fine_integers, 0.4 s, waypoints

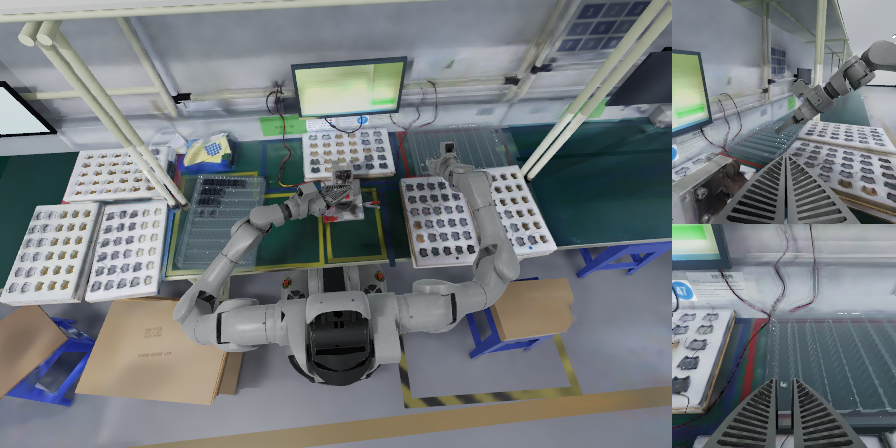R 704 -450 133, 75 -1 -67, -1 -100 0, 16. L 508 -79 255, 41 -89 -17, -91 -42 0, 0. Camera -167 9 1290, 46 -3 -89, -8 -100 -1
70360,-44975,13253,28611,-170,12790,1643,50791,-7936,25461,16715,-10745,14089,0

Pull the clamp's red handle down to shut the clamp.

70448,-44966,13176,28671,-34,12724,1640,50791,-7936,24661,16668,-10745,14046,0
